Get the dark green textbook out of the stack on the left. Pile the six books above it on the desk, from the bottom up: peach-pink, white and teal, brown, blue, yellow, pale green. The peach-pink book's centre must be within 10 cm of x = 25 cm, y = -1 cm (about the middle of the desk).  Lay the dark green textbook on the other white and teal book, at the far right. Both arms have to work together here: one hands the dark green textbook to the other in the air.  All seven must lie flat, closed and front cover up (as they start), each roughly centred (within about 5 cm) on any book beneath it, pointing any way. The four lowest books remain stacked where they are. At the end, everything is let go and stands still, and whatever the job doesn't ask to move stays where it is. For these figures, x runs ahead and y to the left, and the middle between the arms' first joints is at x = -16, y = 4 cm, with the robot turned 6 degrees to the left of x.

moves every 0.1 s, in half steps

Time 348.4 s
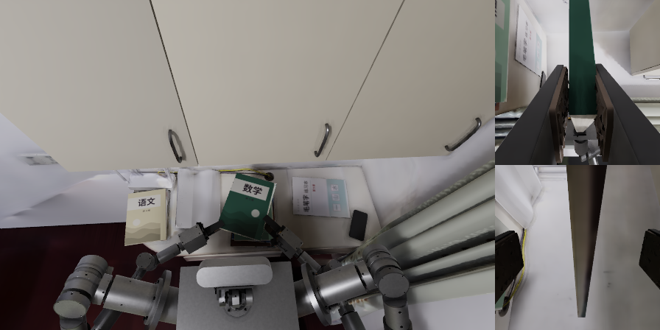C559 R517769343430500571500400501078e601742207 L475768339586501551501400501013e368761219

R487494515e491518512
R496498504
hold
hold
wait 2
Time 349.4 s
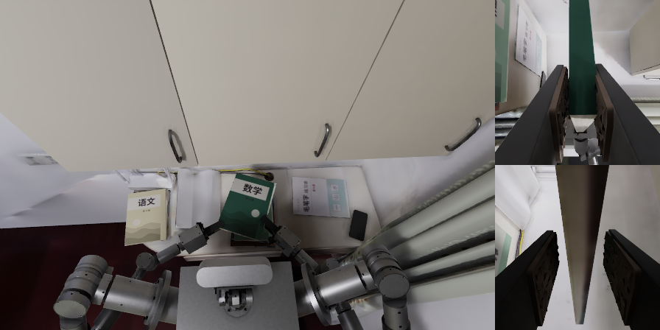C559 R516769344430500571501400501021e600744208 L475768339586501551501400501013e368761219

R500500500500500500472
R500500500502500498489
R500500500502500498489
R500500500500500498489
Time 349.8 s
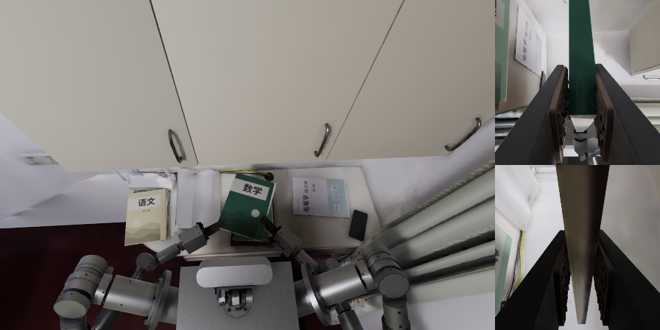C559 R516769344430500571501400501012e600744208 L475768339586501551501400501013e368761219

hold
hold
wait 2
L500500500500500500540
L500500500500500500540
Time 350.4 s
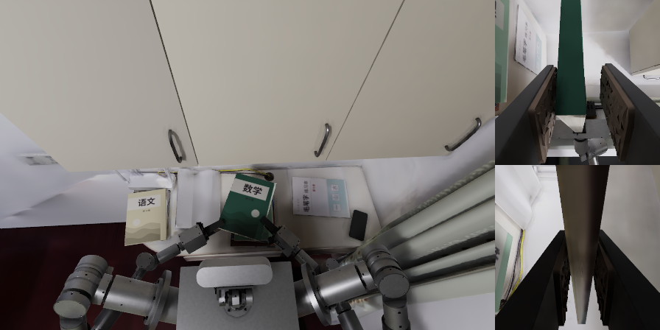C559 R516770344430501571499400501012e600744208 L475768339586501551501400500038e368761219

L500500500500500500540
L500502500500500500528
L500500500500500500515
hold
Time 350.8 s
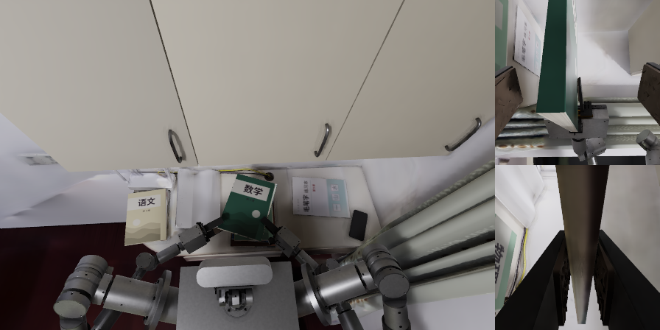C559 R516771344430502571498400501012e600744208 L476768339586501551501400500077e368761219

hold
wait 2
L490496493
L483492489
L479490487
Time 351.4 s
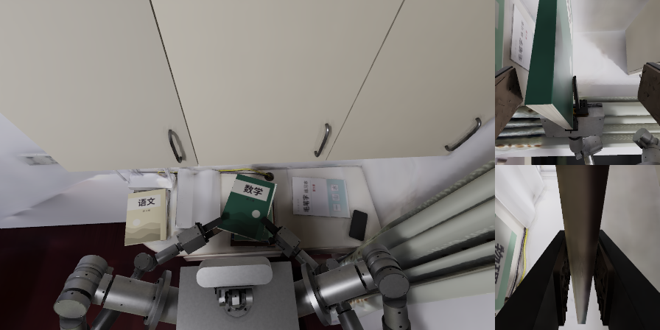C559 R516771344430502571499400501012e600744208 L474765338586500551500400500077e368759218

L477490487
L477490487
L479492487
L479492487
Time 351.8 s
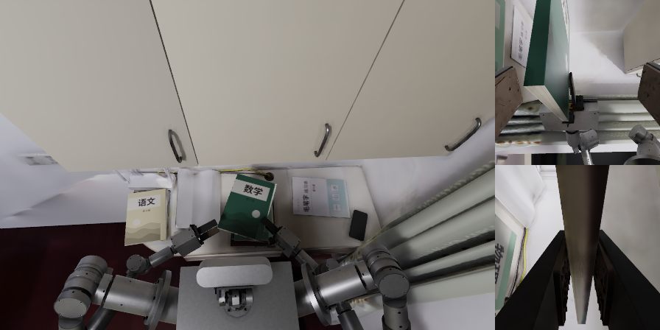C559 R516771344430502571499400501012e600744208 L470763335586500551500400500077e365755214

L486496491
L467470480
L442440465
L461464476
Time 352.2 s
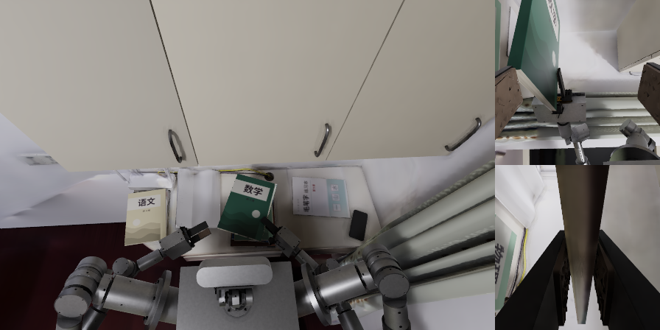C559 R516771344430502571499400501012e600744208 L461756330586500552500400499077e361747208

L490496493
hold
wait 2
R519512515500504498490e496506504
R567548554496516494490e487516511
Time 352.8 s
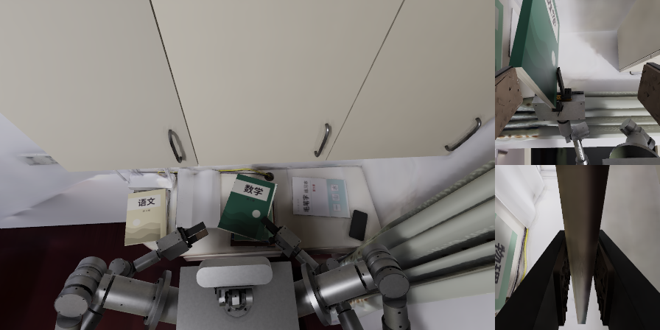C559 R519773347431503573498400502012e599745209 L460755330586500552501400499077e360745207

R631586595491532489490e475528521
R694610617485546489490e466536528
R738616615485556489490e462540534
R757608592484558491490e460538536
